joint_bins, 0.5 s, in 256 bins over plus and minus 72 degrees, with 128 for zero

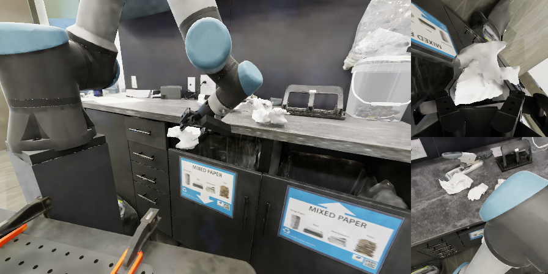R joints -245 -65 131 -114 -62 61, 341 -138 -27, 17 73 -66, -73 54 42, 64. Camera -152 -470 150, 83 46 -32, 49 -87 2

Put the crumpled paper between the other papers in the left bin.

119 154 131 105 167 130 74
